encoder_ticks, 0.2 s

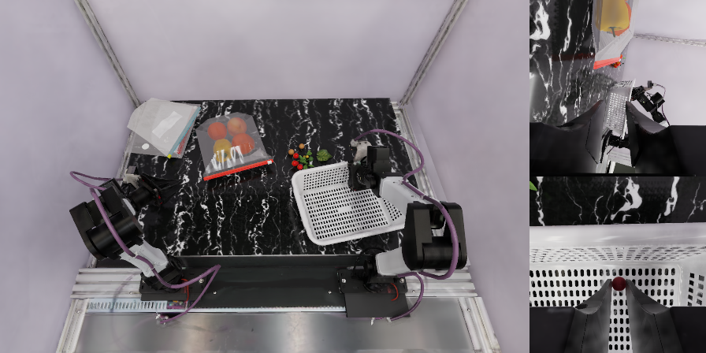R joints 0 83 40 -9 -8 -9, 329 -286 57, 61 14 -78, 21 -98 -1, 16. L joints 37 91 28 16 71 -45, 295 321 103, 75 -61 -24, 19 -14 97, 26. Camera -176 13 948, 51 1 -86, 0 -100 -1
2043,2987,2500,1941,1955,1949,16,2474,3088,2362,2235,2857,1536,26

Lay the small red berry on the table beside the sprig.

2109,2875,2612,1794,2032,2030,9,2474,3088,2362,2235,2857,1536,26
